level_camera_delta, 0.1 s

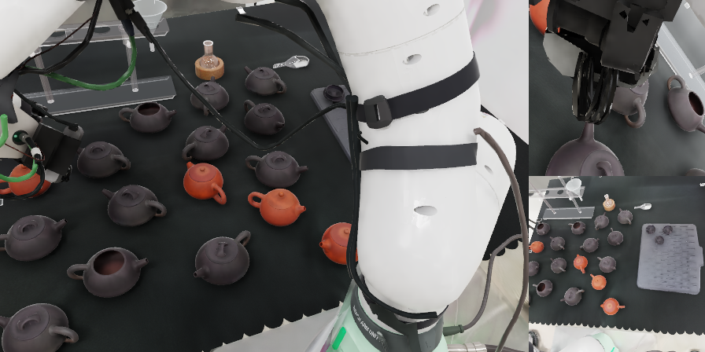R -349 539 580, 17 86 48, -86 -11 49, 66, tips -11 -84 261, -13 9 267, -38 -48 187, -55 -49 184, -73 -50 175. Camera 724, 2 70 71, 100 -4 0

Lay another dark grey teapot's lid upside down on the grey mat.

R427522471503495488505t500501500
